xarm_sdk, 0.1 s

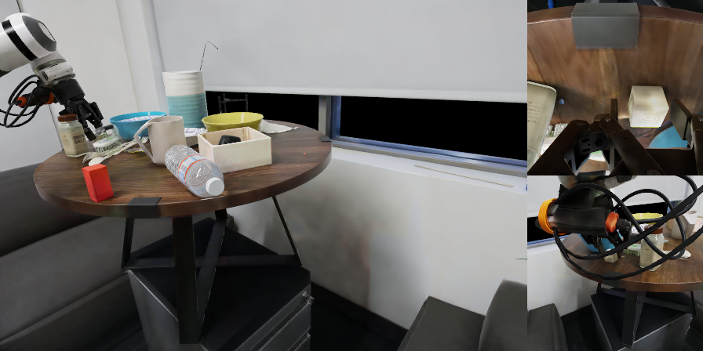R 488 323 28, 21 -34 -92, 85 53 0, 53. Camera 75 -612 221, 74 56 -37, 59 -81 -4
arm.set_servo_cartesian([487.6, 323.4, 27.8, -180.0, 23.5, 122.2])
arm.set_gripper_position(512)

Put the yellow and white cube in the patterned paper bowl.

arm.set_servo_cartesian([491.8, 322.9, 26.6, -179.9, 23.9, 122.7])
arm.set_gripper_position(506)
